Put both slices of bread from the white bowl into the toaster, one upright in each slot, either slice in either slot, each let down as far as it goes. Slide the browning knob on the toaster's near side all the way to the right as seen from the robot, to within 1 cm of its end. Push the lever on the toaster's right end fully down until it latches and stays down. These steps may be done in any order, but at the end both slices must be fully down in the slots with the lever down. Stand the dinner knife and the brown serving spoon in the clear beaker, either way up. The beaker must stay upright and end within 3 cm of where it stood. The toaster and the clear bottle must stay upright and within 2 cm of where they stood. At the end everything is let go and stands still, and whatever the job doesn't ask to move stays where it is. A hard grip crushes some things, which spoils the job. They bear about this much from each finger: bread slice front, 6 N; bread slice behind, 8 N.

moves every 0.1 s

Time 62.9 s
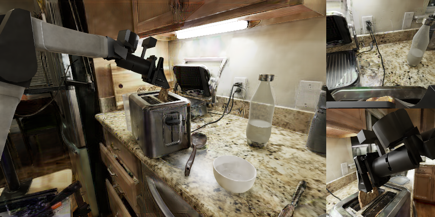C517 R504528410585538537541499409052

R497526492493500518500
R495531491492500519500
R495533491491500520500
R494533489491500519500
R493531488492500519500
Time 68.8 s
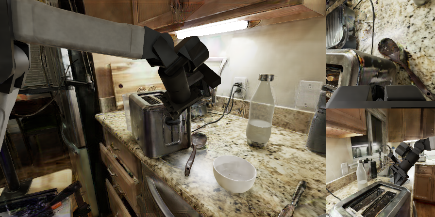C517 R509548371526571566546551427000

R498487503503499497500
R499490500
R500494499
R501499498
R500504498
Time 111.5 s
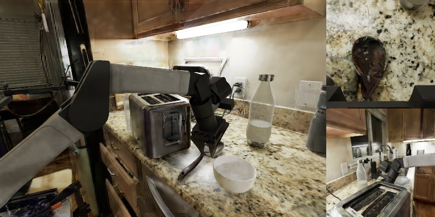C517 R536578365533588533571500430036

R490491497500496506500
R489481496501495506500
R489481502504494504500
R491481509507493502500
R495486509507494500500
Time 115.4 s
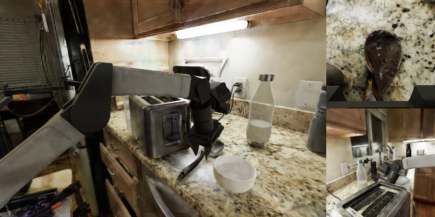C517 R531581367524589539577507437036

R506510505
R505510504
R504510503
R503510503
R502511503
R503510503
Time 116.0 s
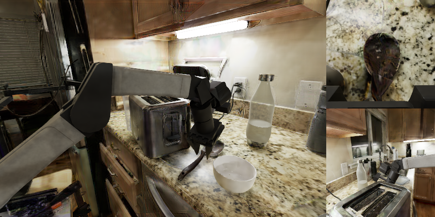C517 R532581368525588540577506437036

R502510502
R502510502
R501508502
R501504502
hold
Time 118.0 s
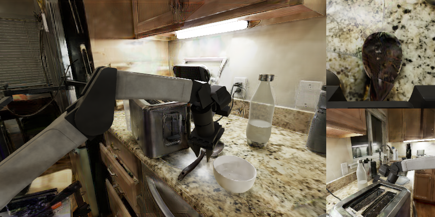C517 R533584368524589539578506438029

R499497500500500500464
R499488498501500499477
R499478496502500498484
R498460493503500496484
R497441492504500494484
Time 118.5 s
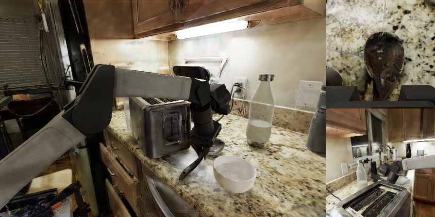C517 R532581368525588540578506438016

R503419494510500487490
R508407495515500482490
R509400495521502476490
R512398496526503472490
R509402496528503471490
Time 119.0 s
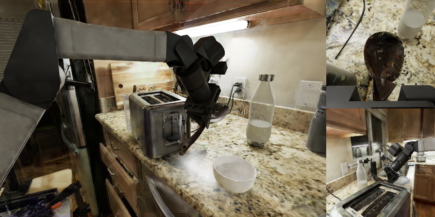C517 R532548364544573553577499437016

R509403498530504470490
R508404499531504470490
R506404498531505470490
R500403503531504470490
R494401506531504470490
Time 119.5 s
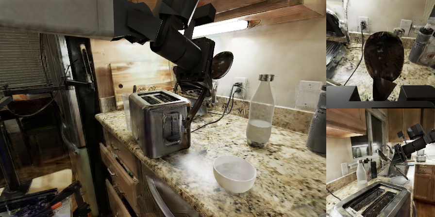C517 R532517361568534566571495430016

R480406520531502472490
R469410531531501474490
R457424548527498479490
R450436558524495482490
R447449561522493485490
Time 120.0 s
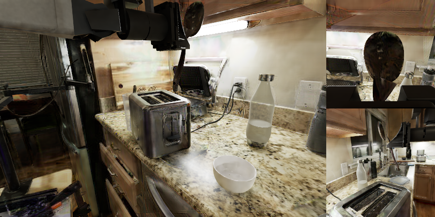C517 R516491377568494573573496431016

R448459558520493488490
R448468556518492490490
R447472555517491491490
R447480554516489492490
R448487554515487493490
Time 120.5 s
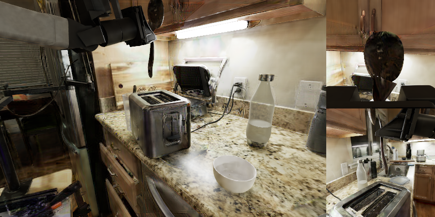C517 R492482402553473580583497444016

R450500555513486495490
R452512558510485497490
R456522558507485499490
R459523556505485499490
R466521548504487500490
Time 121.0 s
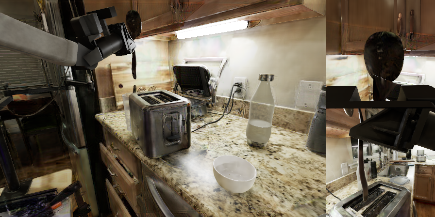C517 R472488424536465587592498461016

R471516542504488500490
R477507534505490500490
R480499529506491499490
R484494522506493499490
R487493518505494499490
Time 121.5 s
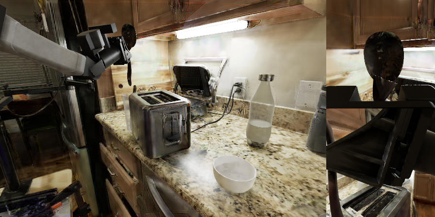C517 R465495435528466590595498469016

R491493513505495500490
R494494510504496500490
R495495508503497500490
R495495507503497500490
R495495507503497500490
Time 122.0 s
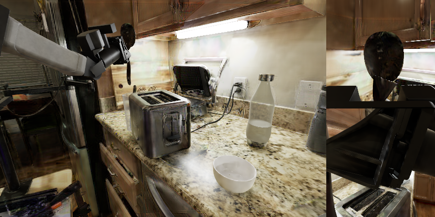C517 R464494436527464589596498471016

R495496507503497500490
R496497506502497501490
R497498504
R498499502
hold
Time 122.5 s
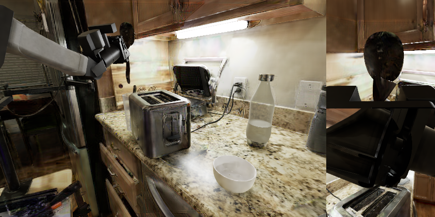C517 R463493438525462589596499473016

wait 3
R500504499501501499490
R500508499502502499490
R498519499501503498490
R498532499499503498490
R498545500497504499490
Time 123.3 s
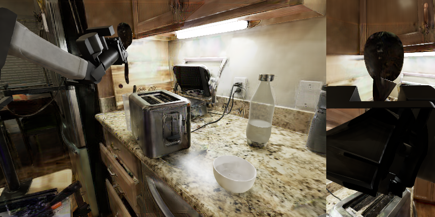C517 R460495438523459588597499474016

R500550500495505499490
R501549499496506499490
R501545497497506498490
R501542496498506497490
R501541496497506497490
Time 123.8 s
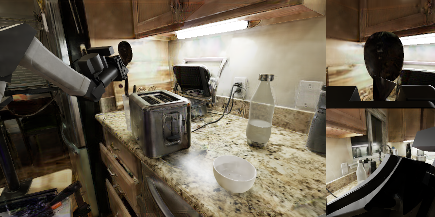C517 R459512439525463589596497472016

R500541496497506497490
R500541496496505497490
R500537496496505498490
R501534495496505498490
R502526495497504498490
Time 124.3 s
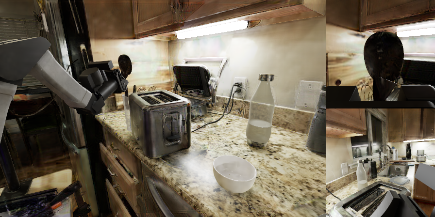C517 R457525439527466590595495470016

R502521495497504498490
R503515495497503499490
R504512495497503499490
R503511495498503499490
R503511495497503499490
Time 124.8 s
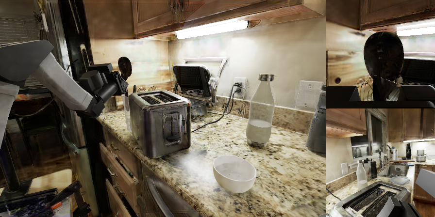C517 R457526439527466590595494469016

R503512495497503499490
R503513495497503499490
R503511496497502500514
R502506497498502500506
R501502499499501500505
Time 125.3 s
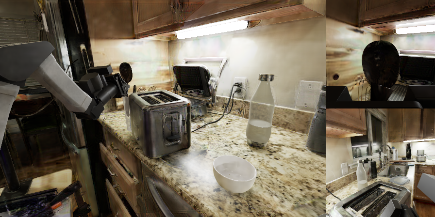C517 R458529438529468590594493467027

R501501499500501500493
R500500500500500500495
hold
hold
R499500500500499500514
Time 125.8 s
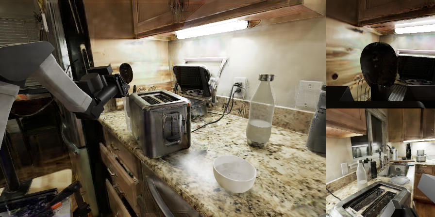C517 R458530438530468590594493467025

hold
R500500500500500500496
R500501500500500500485
hold
R500502500499500500506
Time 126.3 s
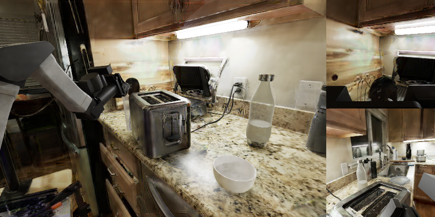C517 R458529438530467590594493466028

R499503500
R500503500
R500502500
hold
R500501501499500500506
R500501501499500500506
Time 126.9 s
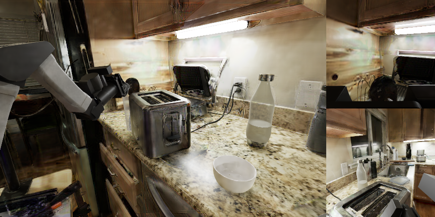C517 R458529438530467590594493466031

hold
hold
hold
hold
R500500500500500500505
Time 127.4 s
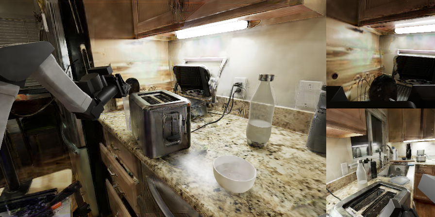C517 R458530438530468590594493466033

R500499500500500500505
hold
hold
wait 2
R500498500501500500506
R500498500501500500506
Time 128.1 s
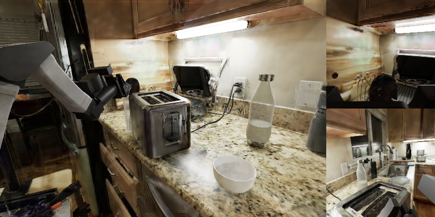C517 R457530438529468590594492467042

hold
R502498499
R502498499
R502498499
R502498499501500500506
R501498500501500500506
hold
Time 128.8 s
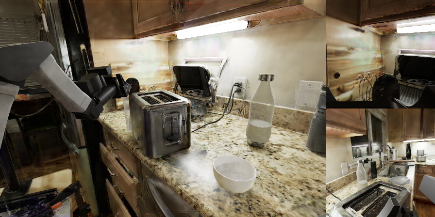C517 R456530438528468590594492468050

R501498500
R501498500
R501499500
R501498500
R501499500
R501499500
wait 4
R502495495499500501500
R503490491
R506479481496501503500
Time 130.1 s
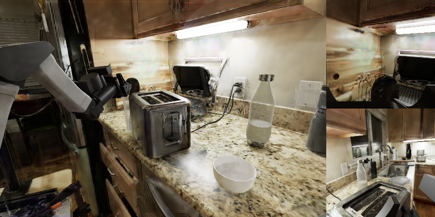C517 R457529438529468590594493467050

R507469472493502504500
R510482458477505512505
R510503451461507520505
R510521448454508525508
R510533448452508527505
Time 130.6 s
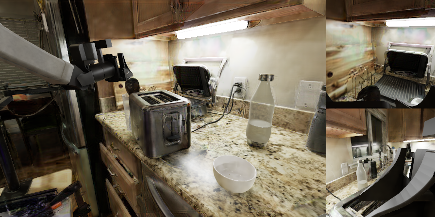C517 R463515424539492592592496461058

R511543447452509528508
R511544443452509528500
R512539442456509527506
R512534444459509526500
R513537453462508524506
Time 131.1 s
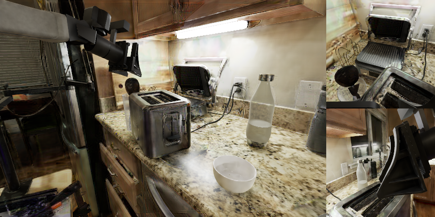C517 R474515410547539580586500449067

R512544459464507524500
R509543464468505522500
R506535468473505519500
R504521478481503514500
R504510486488502510500
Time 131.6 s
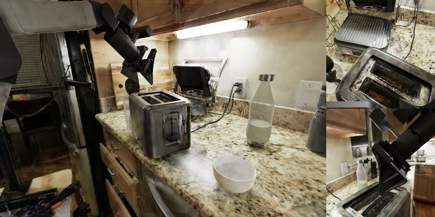C517 R484522403545566561581499441071

R498507490492500507500
R494508491494499506500
R490510491495499506500
R491509494496499505500
R492507496497499504500
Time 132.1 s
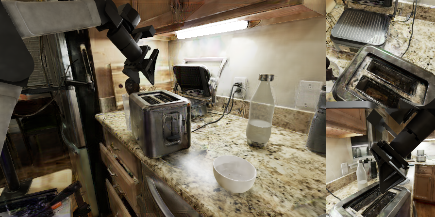C517 R485523401543569557580499440071

R493506497497499504500
R494505497498499503500
R496504499
R497503499
R498502500
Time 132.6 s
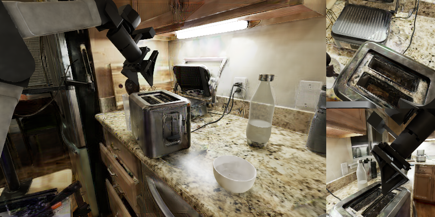C517 R484523400541571557581500441071

R499502500
R499502500
hold
hold
hold
hold
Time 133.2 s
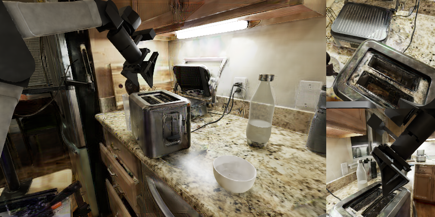C517 R483524400541572556581500441071

hold
R501498500
R501498500
R500498500
R500498500
R500497500
R501496500
R501496501
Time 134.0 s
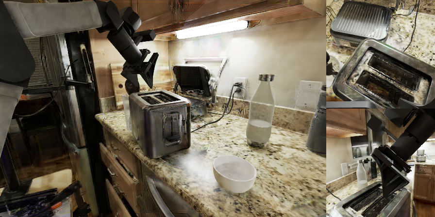C517 R483525400540573555581500441071

R501496501
R500496501
R501496501
R500496500
R500496500
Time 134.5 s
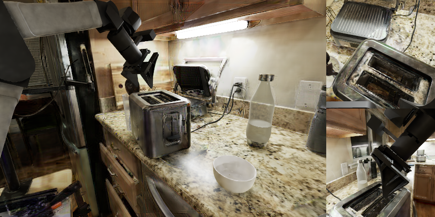C517 R483525400540572556581500441071

R500497500
R500497500
R500497500
R500497500
R500497500
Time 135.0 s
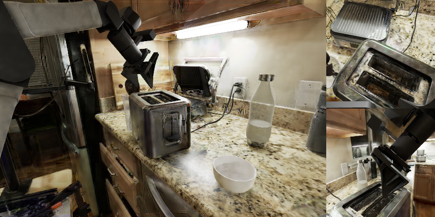C517 R483525400541572556581500441071

R500497500
done
